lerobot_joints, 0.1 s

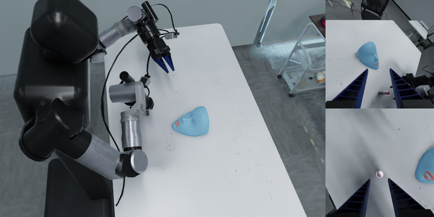R joints -46 -19 60 -118 -30 87 -64, 266 101 101, 24 44 -86, 87 -49 -1, 42. L joints -14 30 23 -107 85 88 109, 397 184 232, 42 -79 -44, -60 -61 52, 52. Camera 230 -629 1144, 9 55 -83, 99 -16 0
{"right_j1.pos": -46.4, "right_j2.pos": -18.8, "right_j3.pos": 60.1, "right_j4.pos": -118.1, "right_j5.pos": -30.4, "right_j6.pos": 86.9, "right_j7.pos": -64.2, "right_grip.pos": 41, "left_j1.pos": -14.4, "left_j2.pos": 29.6, "left_j3.pos": 22.8, "left_j4.pos": -107.4, "left_j5.pos": 84.9, "left_j6.pos": 88.2, "left_j7.pos": 108.9, "left_grip.pos": 50}

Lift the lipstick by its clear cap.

{"right_j1.pos": -47.7, "right_j2.pos": -18.7, "right_j3.pos": 62.0, "right_j4.pos": -115.0, "right_j5.pos": -30.4, "right_j6.pos": 83.8, "right_j7.pos": -63.5, "right_grip.pos": 40, "left_j1.pos": -14.4, "left_j2.pos": 29.6, "left_j3.pos": 22.8, "left_j4.pos": -107.4, "left_j5.pos": 84.9, "left_j6.pos": 88.2, "left_j7.pos": 108.9, "left_grip.pos": 50}
